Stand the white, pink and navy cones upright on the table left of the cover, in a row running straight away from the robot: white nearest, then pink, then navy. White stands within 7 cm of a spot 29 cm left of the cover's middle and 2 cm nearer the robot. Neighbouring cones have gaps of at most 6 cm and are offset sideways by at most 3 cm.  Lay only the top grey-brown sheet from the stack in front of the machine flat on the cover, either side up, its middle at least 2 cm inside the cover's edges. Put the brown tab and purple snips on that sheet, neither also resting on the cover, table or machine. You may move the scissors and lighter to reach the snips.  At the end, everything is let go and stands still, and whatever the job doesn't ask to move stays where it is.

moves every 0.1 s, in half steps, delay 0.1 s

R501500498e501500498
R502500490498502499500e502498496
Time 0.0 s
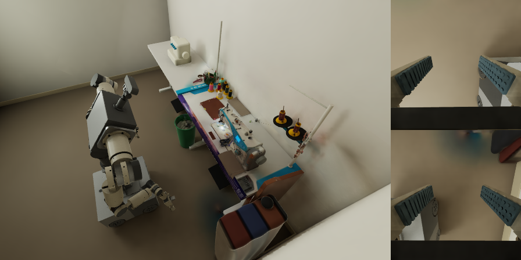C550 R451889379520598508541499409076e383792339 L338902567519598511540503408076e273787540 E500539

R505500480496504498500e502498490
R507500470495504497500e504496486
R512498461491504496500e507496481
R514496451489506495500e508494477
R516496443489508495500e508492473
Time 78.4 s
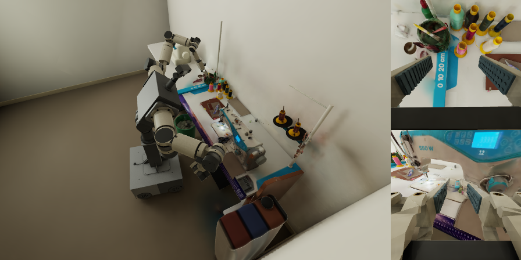C550 R547783450565534568572500431036e524701382 L517766653537591520548500412076e434682671 E459547

E930482
E884493
E813499
E742500
E670500
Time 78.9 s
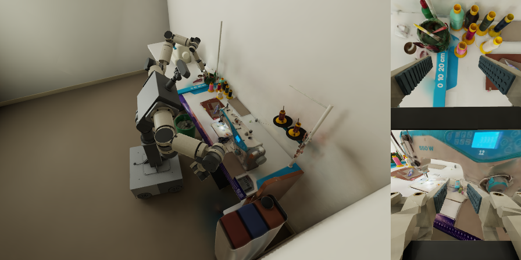C550 R547783450565534568572500431036e524701382 L517766653537591520548500412076e434682671 E509544

E599500
E527500
hold
hold
L506512503497494503500e513500493
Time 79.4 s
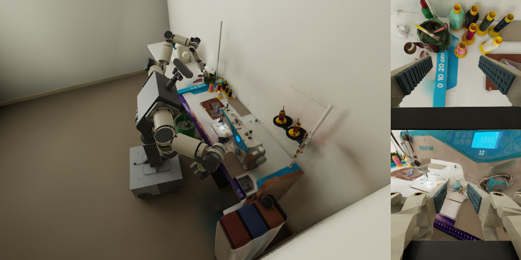C550 R547783450565534568572500431036e524701382 L517766653537591520548500412076e436683670 E540544

L527542505494478508500e550502474
L549576503493462510500e590512450
L561594497494458508500e605524436
L555588495498464507500e595534438
L537560493500478503500e561528457
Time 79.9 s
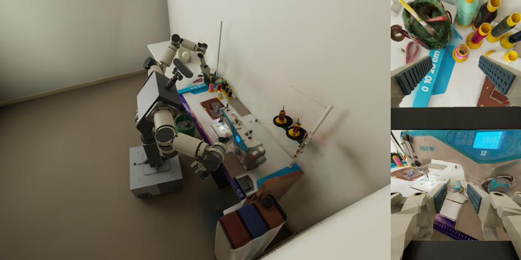C550 R547783451564534568573500432036e525701383 L527782654525594524571499430076e451685661 E540544

L513524496499494501500e522512485
L500504500
hold
hold
hold
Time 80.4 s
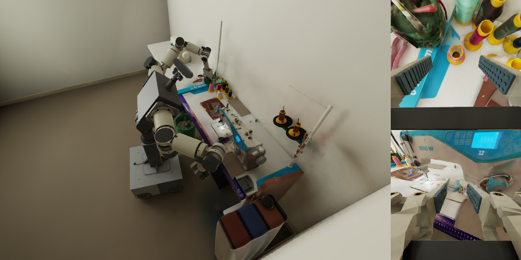C550 R547783450565534568572500431036e524701382 L532787652523594525575500434076e459689656 E540544

L503512503500500500493
L504524504500500500493
L503526506500500500494
L503526506
L503526506500498500492
L504526507500498500492
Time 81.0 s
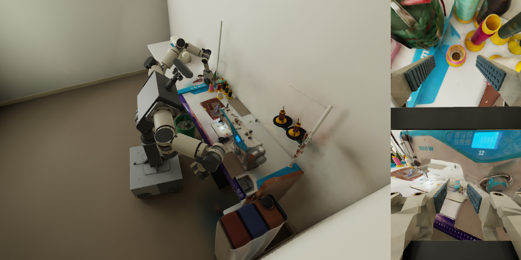C550 R547783450565534568572500431036e524701382 L533793653523594525575500434068e461692656 E540544

L506526506500500500494
L504522504
L503520506501500501492
L503520506501500501492
L504518504500500500495
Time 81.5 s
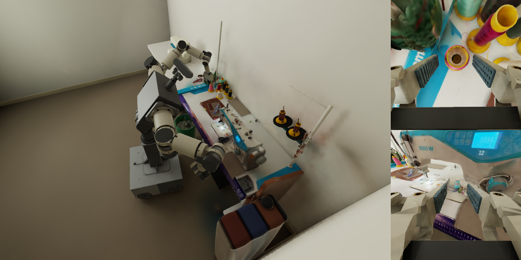C550 R547783450565534568572500431036e524701382 L534800655523594526575500434057e463695655 E540544

L503516503
L501514504
L500508503500500500460
L500502500500502500460
L500500500500500500460
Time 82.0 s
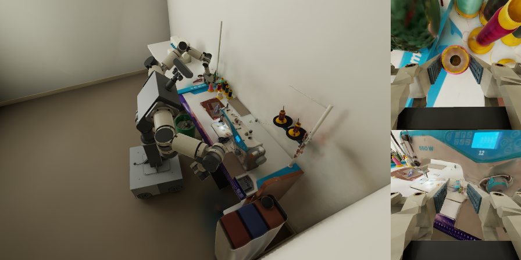C550 R547783450565534568572500431036e524701382 L535803656523594526575500434043e464697655 E540544

L500500500500500500460
L500500500500500500460
L500500500500500500460
L500484500
L500468500
L501466499
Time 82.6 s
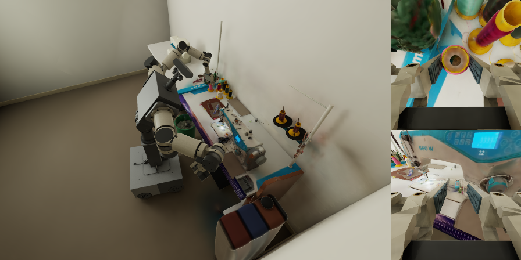C550 R547783450565534568572500431036e524701382 L534801656523594526575500434042e463696655 E540544

L501468499
L500482500
L501496501
hold
hold
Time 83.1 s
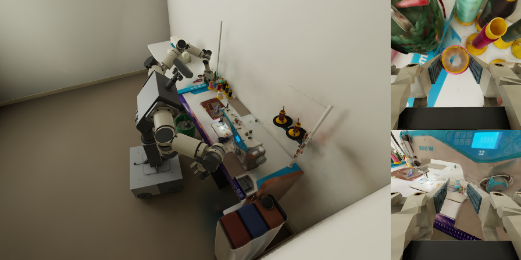C550 R547783450565534568572500431036e524701382 L535796656523594526575500434042e461694656 E540544

hold
L487504495e494500506
L454514486498498504490e485502519
L428518477e472504532
L426514474e467504537
L437506477500502497490e468504533
L462502484e478502521
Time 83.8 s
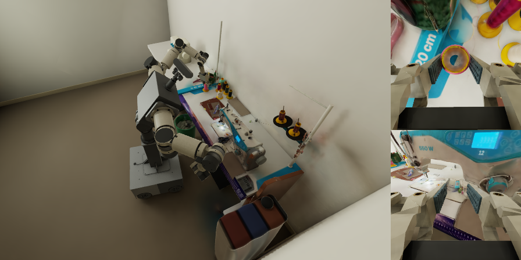C550 R547783450565534568572500431036e524701382 L520799651521594526575501434042e456694662 E540544

L487500493e493502507
hold
hold
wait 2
L500512500
L500524500
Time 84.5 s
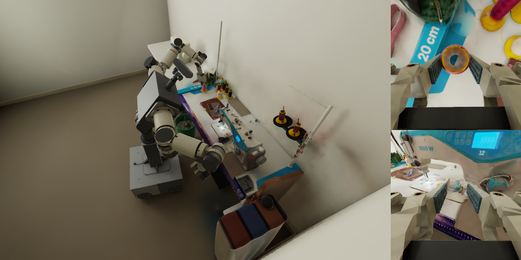C550 R547783450565534568572500431036e524701382 L516800650522594526575500434042e454695664 E540544

L499520501
L499508501500500500520
L500502500500500500520
L500500500500500500518
L500500500500500500505
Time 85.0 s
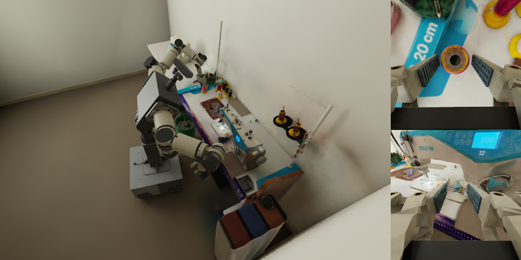C550 R547783450565534568572500431036e524701382 L516803650522594526575500434059e455696664 E540544

hold
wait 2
L496482496
L492462491
L492448488
L490442487
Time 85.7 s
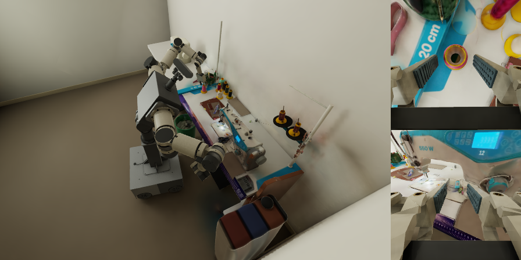C550 R547783450565534568572500431036e524701382 L515797648522594526575500434061e453694664 E540544

L493450487
L496460490
L497480497
L500496500
hold
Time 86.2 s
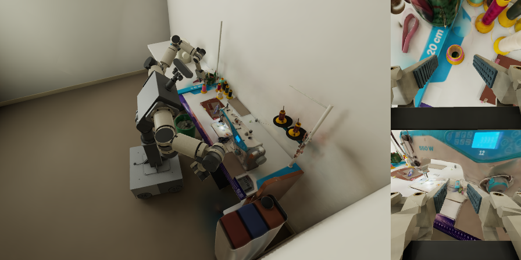C550 R547783450565534568572500431036e524701382 L513787646522594526575500434061e451689663 E540544

hold
L538504517509498492500e517504486
L606508545523496481500e552516459
L611508544523498481500e556520455
L549506517510500490500e525510480
L507502502
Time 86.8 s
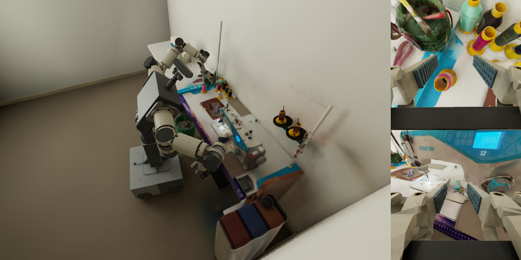C550 R547783451565534568573500431036e525701383 L530788654532587538576500436061e458691658 E540544

hold
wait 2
L513500496501504499500e507504493
L549500482504512496500e523512478
L590500459509522495500e544524456
L616502437509530492500e554536441
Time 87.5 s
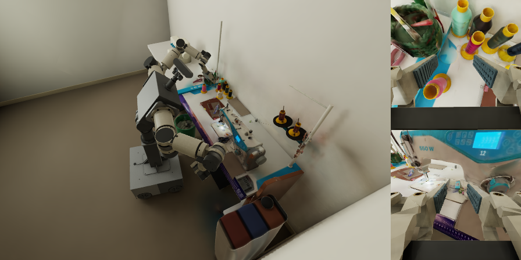C550 R547783451565534568573500431036e525701382 L539788651537585538572500431061e462693654 E540544

L626506415509534489500e556544434
L619508402509534489500e553550428
L599510401506530492500e543550432
L573508417504524493500e530542444
L541506448502514496500e517526465
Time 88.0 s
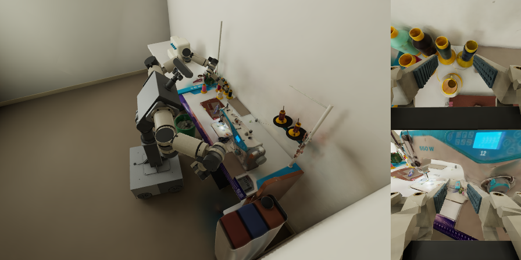C550 R547783451565534568573500431036e525701383 L570789628556578530548500412061e474704637 E540544

L512504481e506510486
L502502496
hold
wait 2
L505510506
L512518510
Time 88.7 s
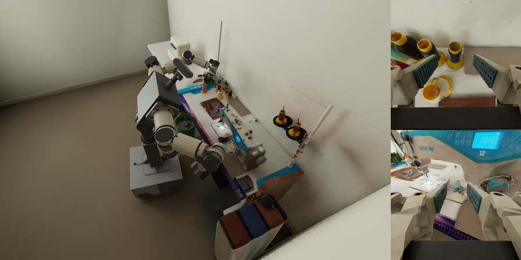C550 R547783450565534568573500431036e525701382 L574790623558577528544499410061e477708633 E540544

L514522509
L514522509
L507514504
L507514504501500501491
L513520507503500500491
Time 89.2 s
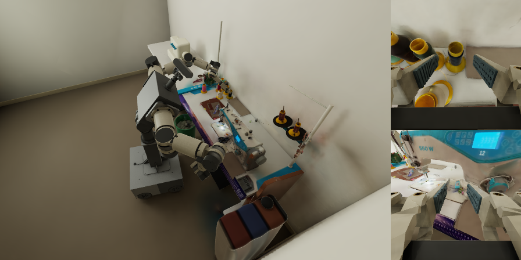C550 R547783450565534568573500431036e525701382 L577794625558577528544500410060e478712632 E540544

L513522507500500500493
L511520506
L513520507500500500492
L513522507500500500492
L514524506500500500495
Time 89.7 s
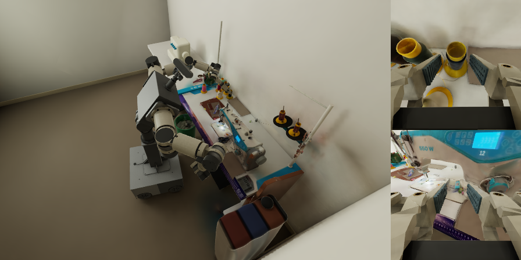C550 R547783450565534568573500431036e525701382 L581800627558577528544500410048e479718629 E540544

L510518505
L501508501500500500460
L500500500500500500460
L500500500500500500468
L500500500500500500468
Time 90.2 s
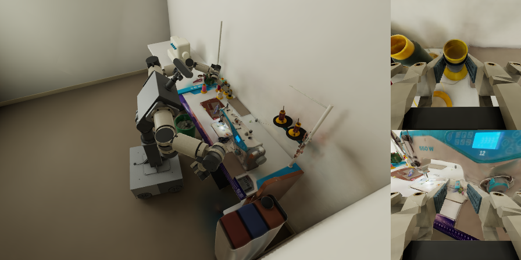C550 R547783450565534568573500431036e525701382 L582803627558577528544500410033e479721628 E540544

L500500500500500500468
L503476494
L505454490
L506434492
L503418494
L503414497
L503416500
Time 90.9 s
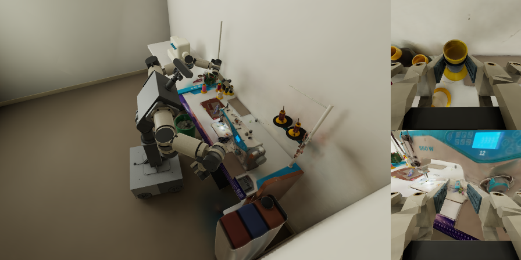C550 R547783451565534568573500431036e525701382 L583786626557577528544500410033e479714628 E540544

L503430500
L501444499
L501470499
L500494500
L500500500
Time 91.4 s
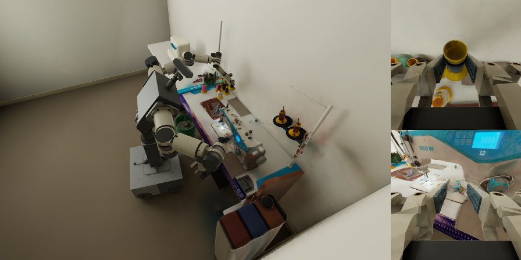C550 R547783451565534568573500431036e525701382 L583773626558577528544500410033e478707628 E540544

hold
hold
hold
L496502504e498498504
L484504515501496501490e495490513
L469504532501490504490e492482521
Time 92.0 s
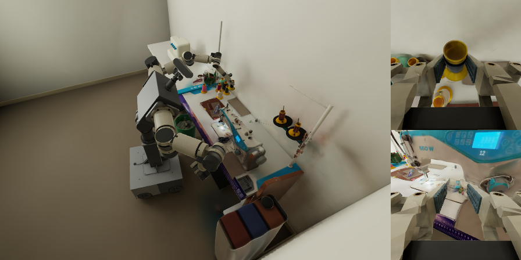C550 R547783450565534568573500431036e525701382 L582773627557577529545500411033e477706629 E540544

L456504547501486504490e485476534
L443504556501482501490e479470545
L430504563500480503490e473466550
L422502566500478503490e469466551
L418502564501478501490e465468553
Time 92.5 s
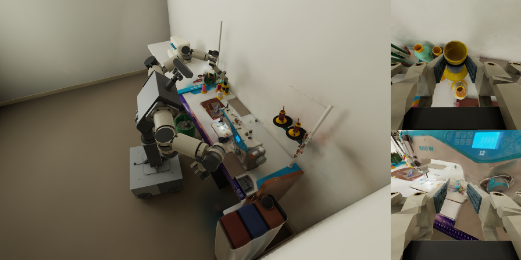C550 R547783450565534568573500431036e525701382 L566775641549578538558503419033e472699640 E540544

L416500560501480499490e460468551
L416498554500480497490e459470550
L420498546500482497490e459476544
L428498538499486496490e462480539
L444496528499490496490e467484532
